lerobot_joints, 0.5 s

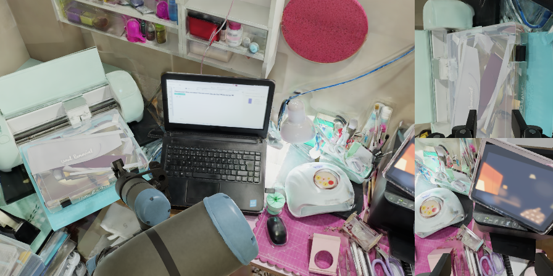R joints -73 -55 -112 -77 84 16, 377 -339 422, 47 0 -88, -2 -100 -1, 87. L joints -44 -78 -162 25 92 90, 358 466 189, 56 59 -58, -41 -41 -82, 41. Camera -229 50 1174, 62 16 -77, 24 -97 0
{"right_j1.pos": -73.0, "right_j2.pos": -54.8, "right_j3.pos": -112.3, "right_j4.pos": -77.1, "right_j5.pos": 83.6, "right_j6.pos": 16.1, "right_grip.pos": 100, "left_j1.pos": -44.3, "left_j2.pos": -77.5, "left_j3.pos": -162.0, "left_j4.pos": 25.0, "left_j5.pos": 92.1, "left_j6.pos": 90.2, "left_grip.pos": 47}

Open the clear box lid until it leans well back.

{"right_j1.pos": -73.0, "right_j2.pos": -54.8, "right_j3.pos": -112.3, "right_j4.pos": -77.1, "right_j5.pos": 83.6, "right_j6.pos": 16.1, "right_grip.pos": 100, "left_j1.pos": -43.5, "left_j2.pos": -103.1, "left_j3.pos": -163.3, "left_j4.pos": 52.3, "left_j5.pos": 91.3, "left_j6.pos": 91.4, "left_grip.pos": 47}
